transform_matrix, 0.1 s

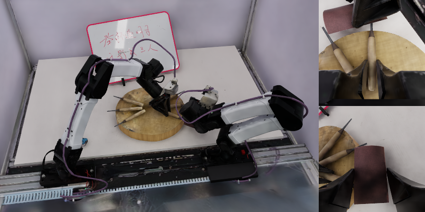R 201 -212 69, 92 -14 -38, -28 -90 -33, 66. L 232 -105 64, -45 -64 -62, -82 57 1, 15. Camera -739 62 1041, 72 -10 -69, -13 -99 0
right matrix: 0.291 -0.277 0.916 0.201 -0.407 -0.902 -0.144 -0.212 0.866 -0.330 -0.376 0.069; gripper: 0.066
left matrix: -0.345 -0.822 -0.453 0.232 -0.519 0.569 -0.638 -0.105 0.782 0.015 -0.623 0.064; gripper: 0.015

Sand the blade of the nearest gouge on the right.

right matrix: 0.385 -0.273 0.882 0.187 -0.445 -0.892 -0.082 -0.197 0.808 -0.361 -0.465 0.062; gripper: 0.046
left matrix: -0.333 -0.824 -0.458 0.227 -0.589 0.561 -0.581 -0.093 0.736 0.077 -0.673 0.038; gripper: 0.000
